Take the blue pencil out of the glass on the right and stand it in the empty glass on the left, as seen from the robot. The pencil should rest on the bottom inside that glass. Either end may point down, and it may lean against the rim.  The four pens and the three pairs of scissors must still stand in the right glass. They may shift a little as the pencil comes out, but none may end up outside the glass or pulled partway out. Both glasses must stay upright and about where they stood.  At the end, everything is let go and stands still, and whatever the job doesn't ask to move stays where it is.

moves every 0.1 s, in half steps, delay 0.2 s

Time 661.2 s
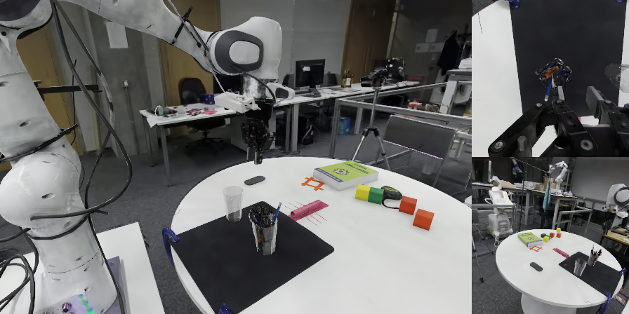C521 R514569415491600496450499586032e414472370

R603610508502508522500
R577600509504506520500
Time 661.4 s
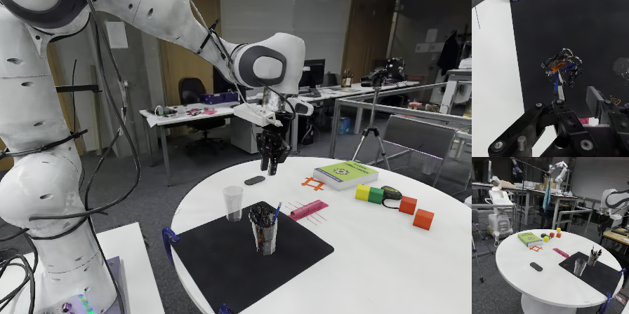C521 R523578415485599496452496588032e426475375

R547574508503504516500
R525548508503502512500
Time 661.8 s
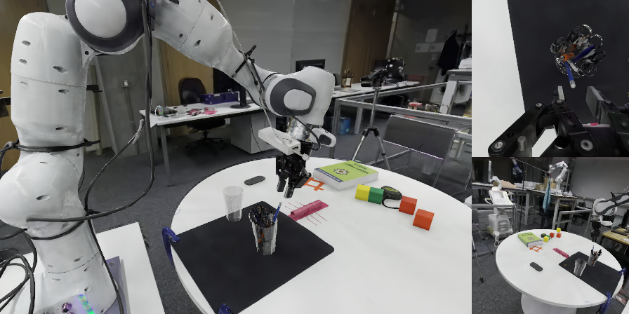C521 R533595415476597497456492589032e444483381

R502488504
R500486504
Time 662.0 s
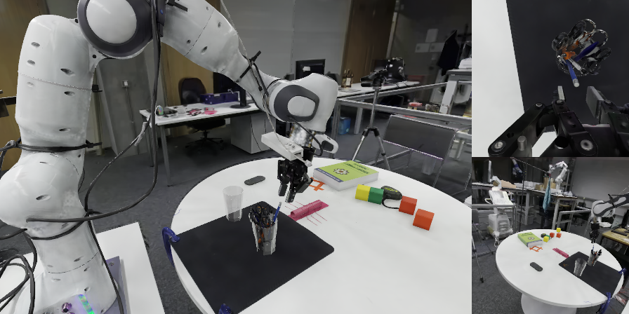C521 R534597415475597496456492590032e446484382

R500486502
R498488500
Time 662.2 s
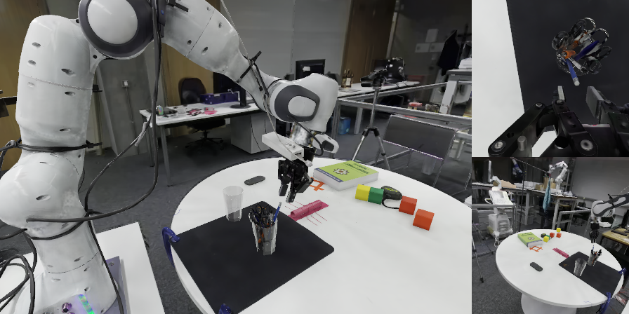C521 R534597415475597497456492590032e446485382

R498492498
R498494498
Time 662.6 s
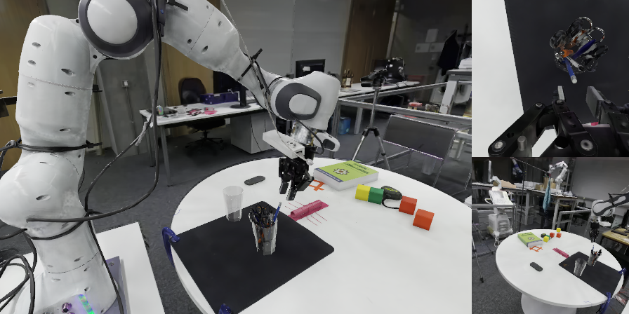C521 R535596416475597498457491590032e446485382

hold
R492506499
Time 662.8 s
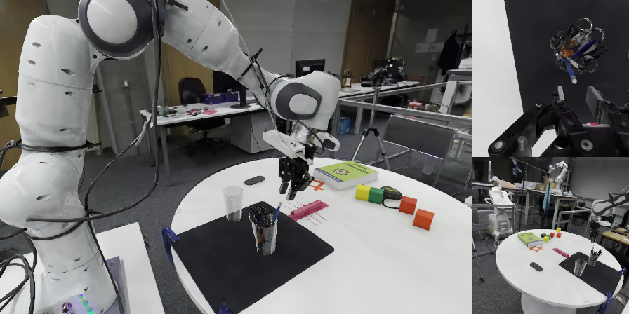C521 R534596416474597498457490590032e446485382

R486514497
R478534498500500502500
R472552497
R474558498
R480562502
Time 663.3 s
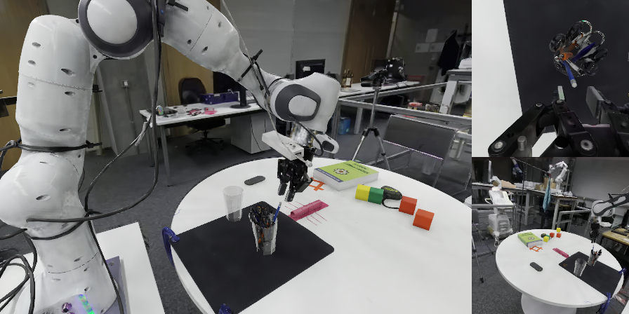C521 R533597415473596498457490590032e446485382

R488552505
R495542507
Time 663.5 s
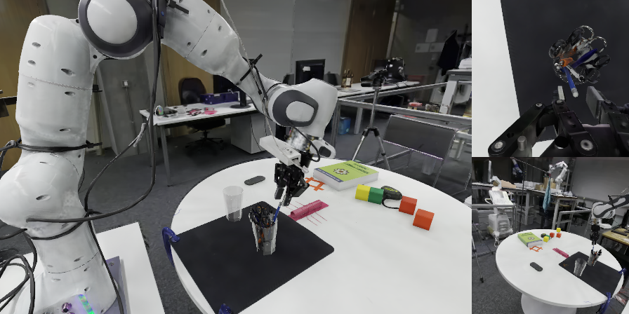C521 R530601414472596498457489590032e446485382

R501530508
R503522510
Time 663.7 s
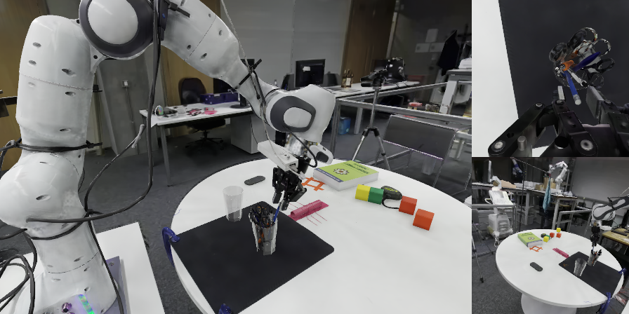C521 R529604414472596498457489590032e447485382

R505516510
R505516510
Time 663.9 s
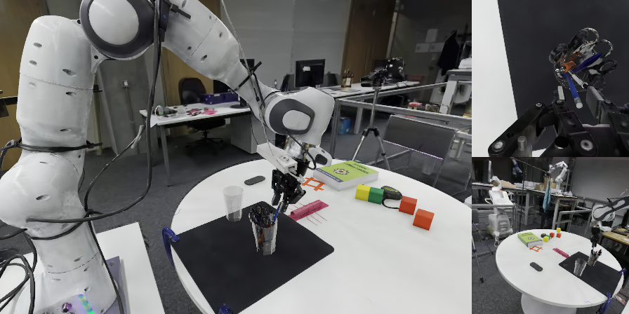C521 R529605414471596498457489590032e447485382

R505516510
R505516510
R503514508
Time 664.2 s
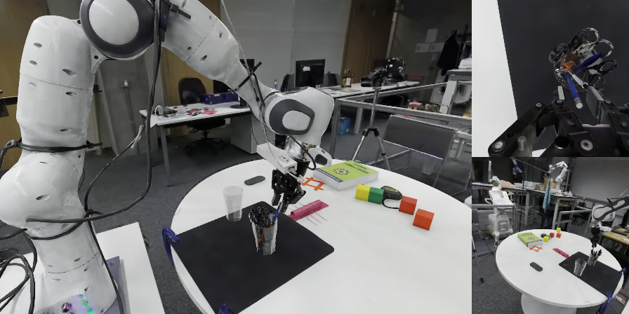C521 R529605414472596498457489590032e447485382

R501510506
R500506502
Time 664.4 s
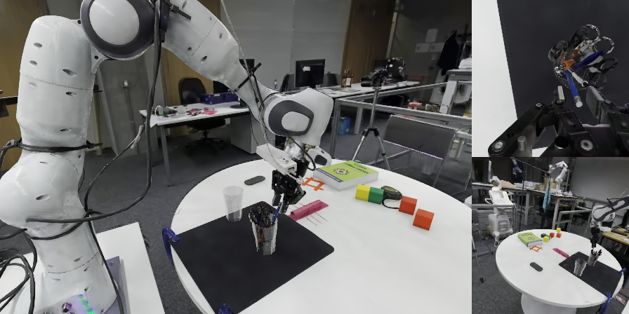C521 R529606415473596498457490590032e447485382

hold
hold
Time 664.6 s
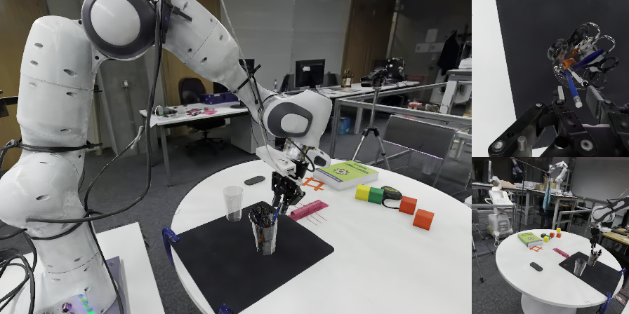C521 R529607415473596498456490589032e447485382

hold
hold
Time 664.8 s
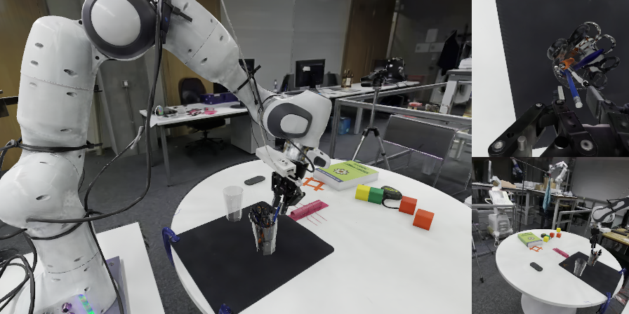C521 R529607415474596498456490589032e447485382

R500498500500500502468
R500496500500500502468
R498496500500500502471
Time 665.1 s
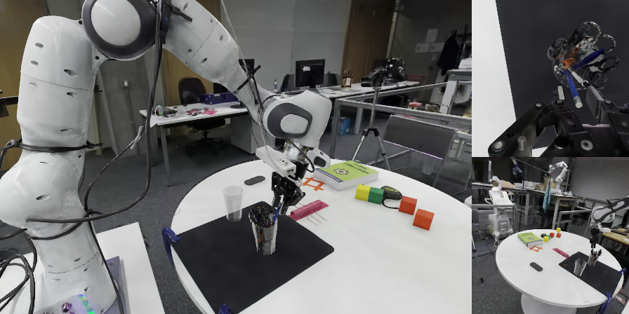C521 R529607415474596498456490589031e447485382

R498496500500500502481
R498496500500500502490
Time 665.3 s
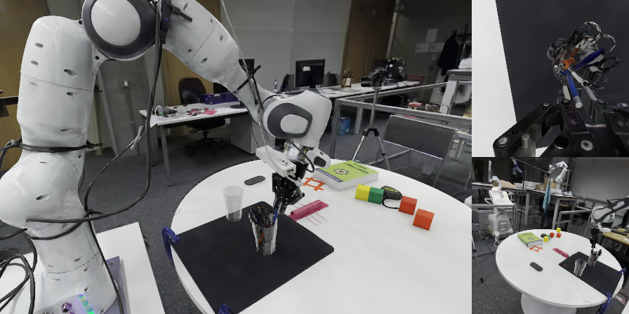C521 R529607415474596498456490589015e447485382

R496496500500500502493
R498488500500500502493
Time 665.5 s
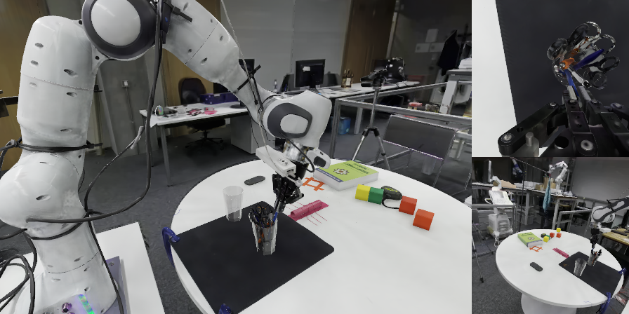C521 R529607415474596498456490589008e447485382

R498482498500500502493
R502464500
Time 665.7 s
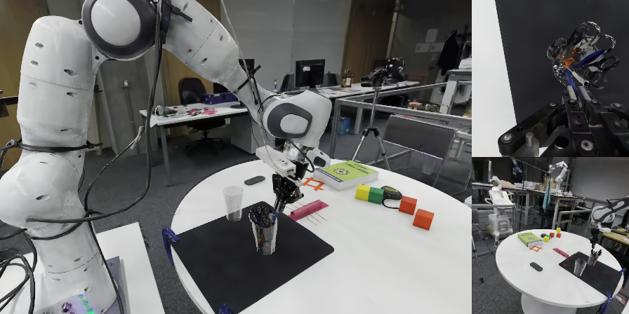C521 R529607415474596499457489589008e447485382

R504448500
R510424499
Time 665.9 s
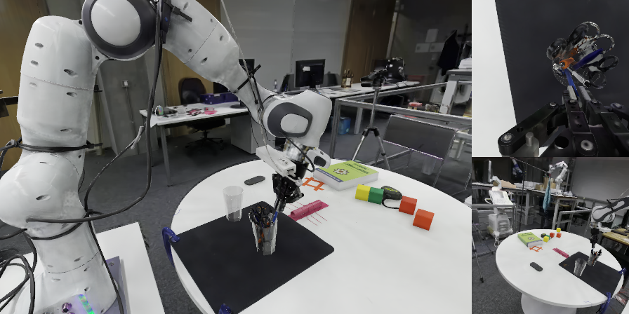C521 R529607415473596499457489589008e447485382

R516406497
R524384494
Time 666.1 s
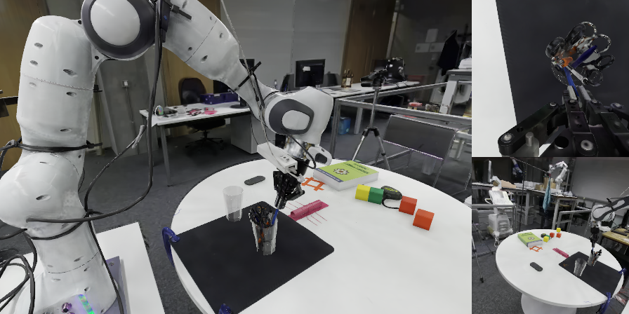C521 R530604416473596499456489589008e447485382

R529370493
R533360493
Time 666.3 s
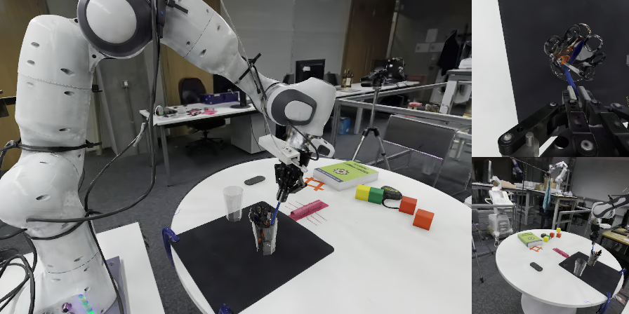C521 R531597416473596499456489589008e446484382

R537354492
R517366514
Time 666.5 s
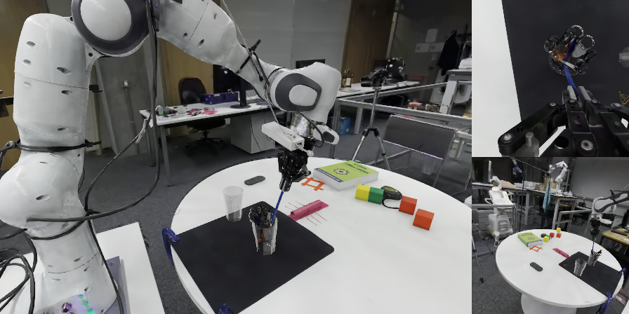C521 R533588417473596499456488589008e444483381

R497378536
R466410567
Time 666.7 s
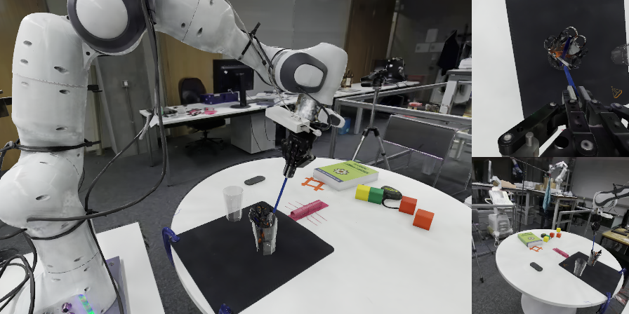C521 R536577417473596500456488589008e444483380

R441436594
R422462610
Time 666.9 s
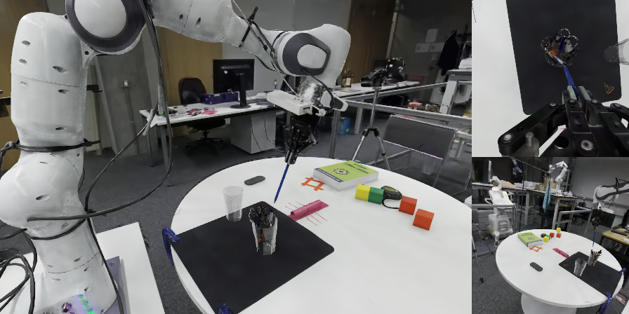C521 R536568420473596500456488589008e443482381

R412478613
R408494607
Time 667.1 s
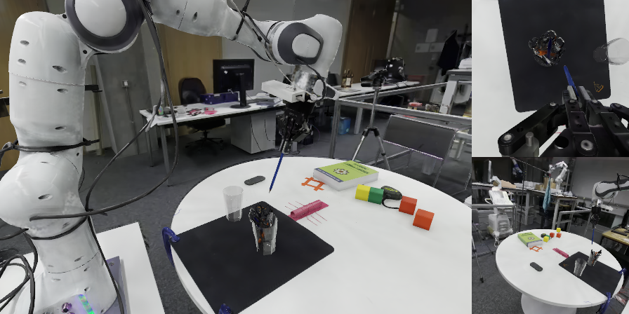C521 R532563428473596500455488589008e441481382

R403504600
R404518593
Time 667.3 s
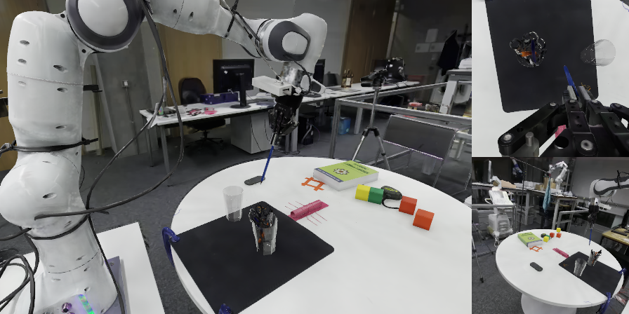C521 R526562438473596499455488588008e439481384

R408530593
R423546578500506496493
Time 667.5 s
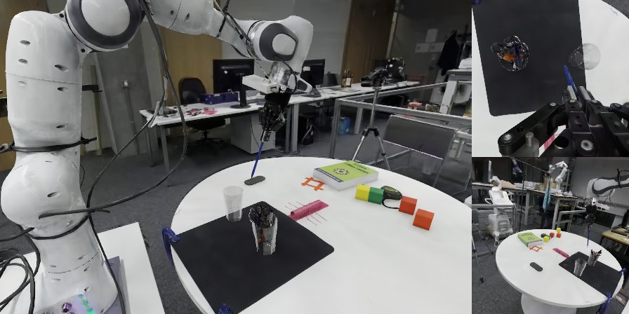C521 R518562447472596498455488588008e437481385

R436556564500506496493
R459554536500504496493
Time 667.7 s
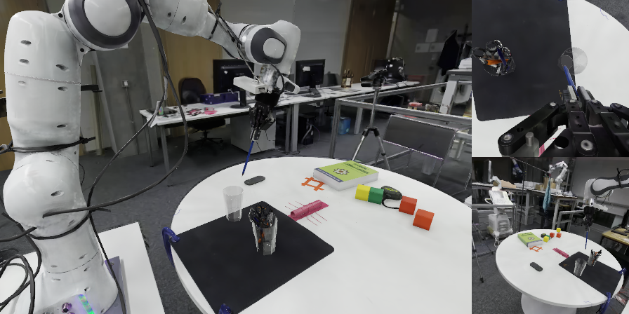C521 R511564455471596498455488588007e435480387

R477548514500504496493
R492532501502506496493
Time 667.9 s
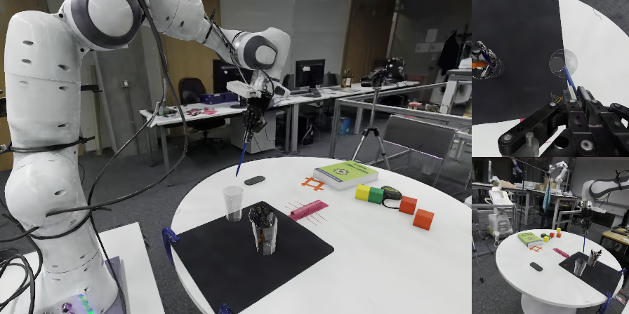C521 R506568461471596498455489589007e434480388

R500518496502506496493
R502508496502504496493
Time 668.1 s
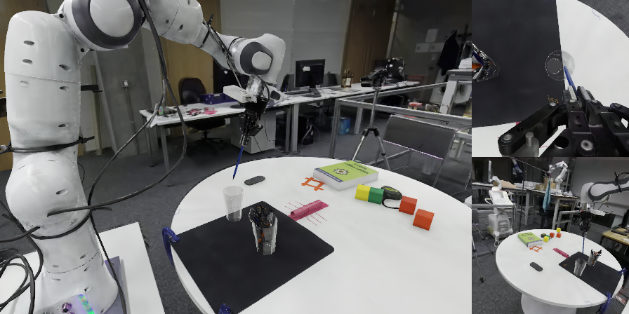C521 R504571462471596498455489588007e434480389

R502504496
R502502496
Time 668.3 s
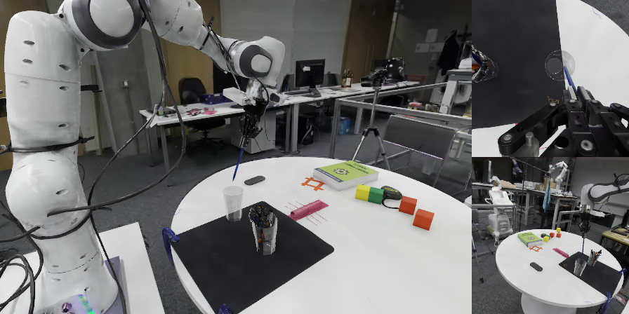C521 R504572462472596498455489589007e434480389

R502502496
R499502494
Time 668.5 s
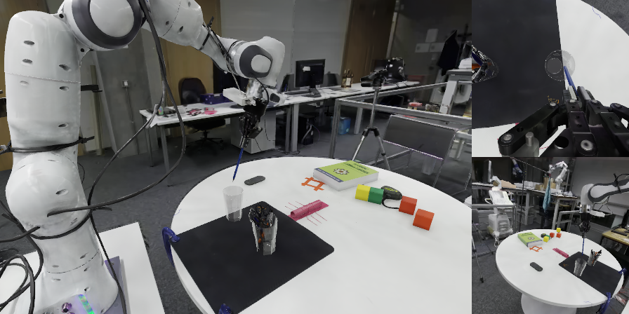C521 R504572462472596498455489589007e434480389

R499500494
R499498494
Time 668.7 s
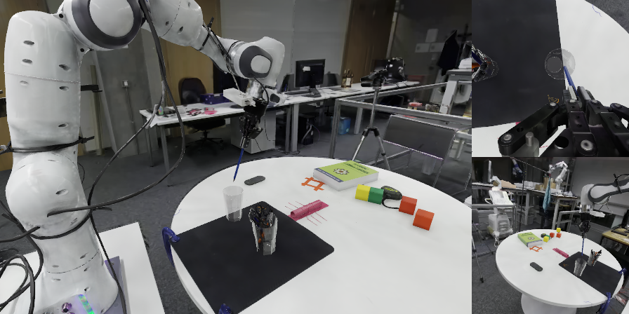C521 R505573462472596498456489589007e434480388

R500498496
hold
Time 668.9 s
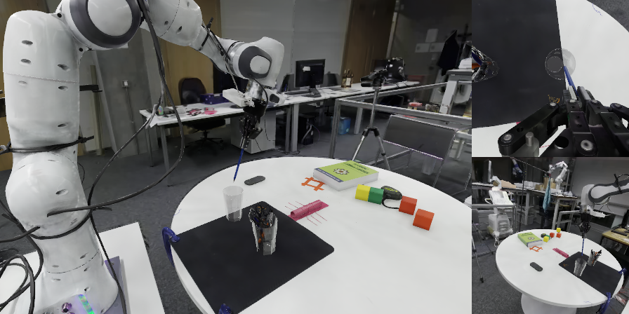C521 R505573462473596499456489589007e433480388

hold
hold
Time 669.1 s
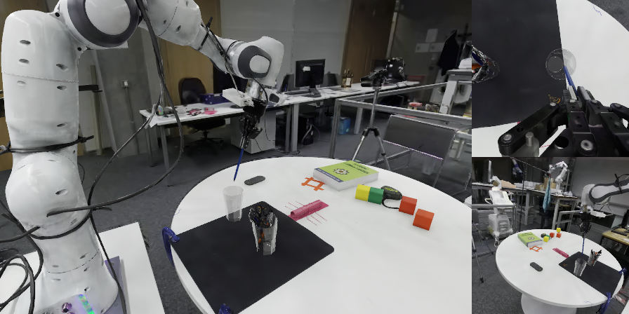C521 R505573462473596499456489589007e433479388

hold
hold
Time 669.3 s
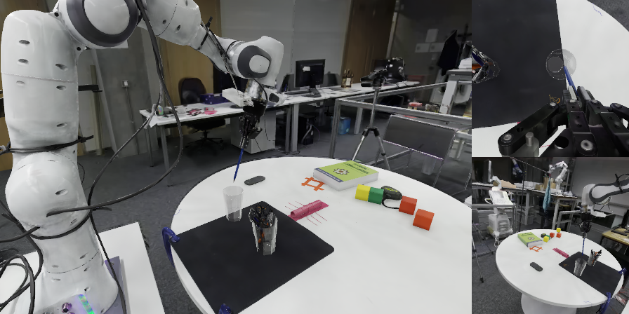C521 R504573462473596499456489589007e433479388

hold
hold
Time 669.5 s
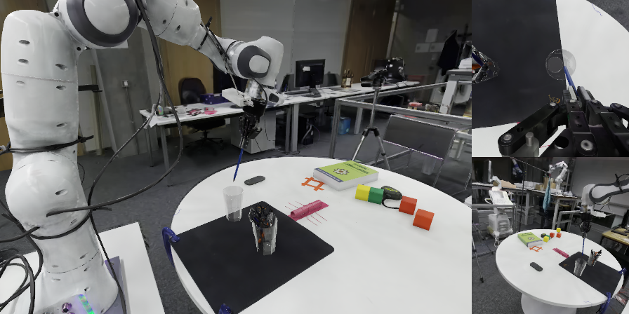C521 R504573462473596499456489589007e433479388

R502514500
R504526500
R502558500
R502586500
R500612500
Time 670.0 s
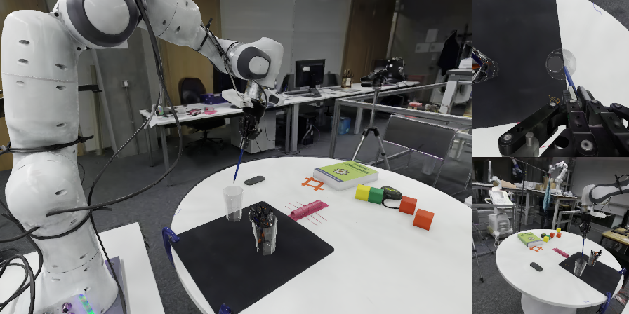C521 R504574462474596499457489589007e433479388

R498626500
R496622500
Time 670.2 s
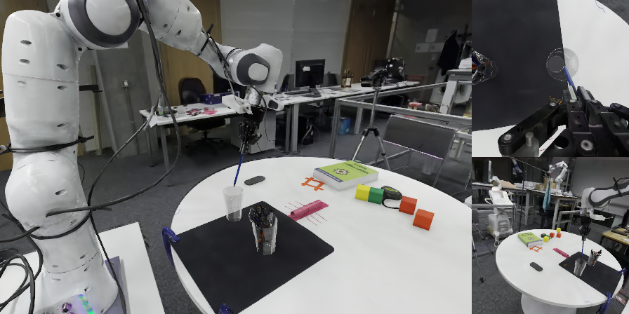C521 R504580461474597499457489590007e434480388

R496612500
R496592502
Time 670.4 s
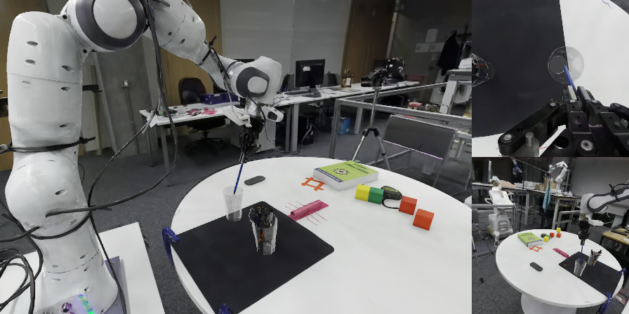C521 R504589461474596499458489590007e436481390

R498576502
R498554504
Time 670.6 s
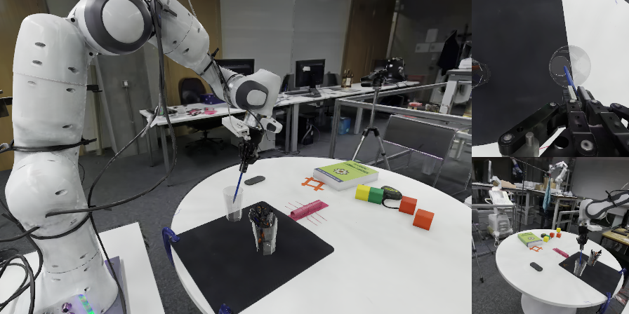C521 R503597461473596499458489590007e438483391

R500538504
R502522504
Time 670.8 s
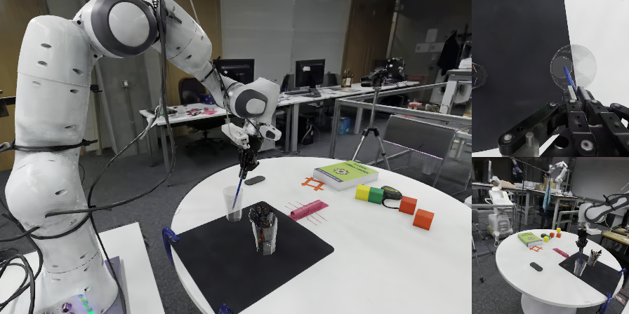C521 R503603461473596499458490590007e439484392

R502512504
R502508504
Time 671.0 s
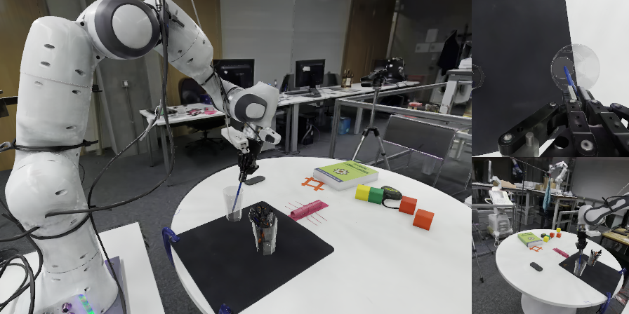C521 R502605461473596499458490590007e440484393

R502506504
R502506504
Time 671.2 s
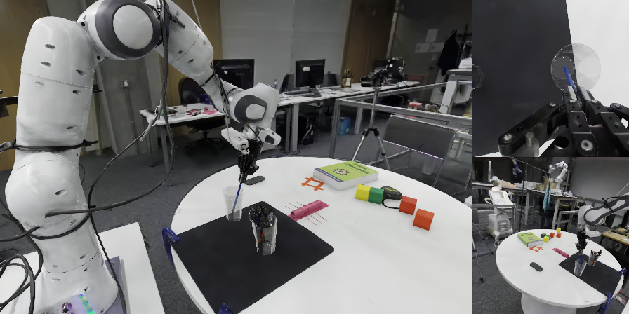C521 R502606461473596499458489590007e440485393

R502506504
R502506504
R502506504
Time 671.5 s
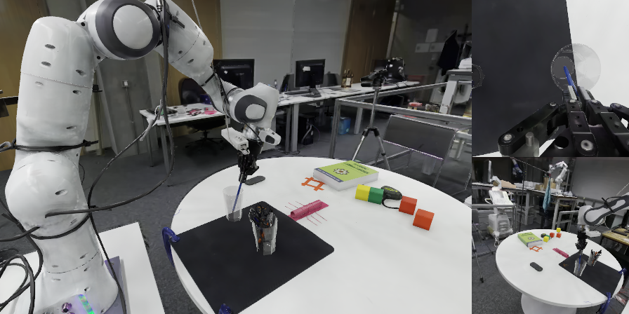C521 R502606461473596499458489590007e440485393

R502504504
R504502504
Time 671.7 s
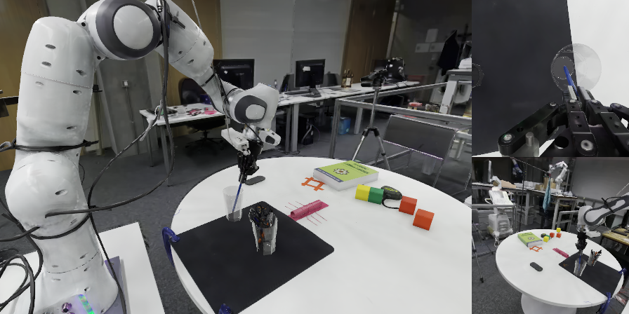C521 R502606461473596499457489589007e440485393

R504500504
R504498502
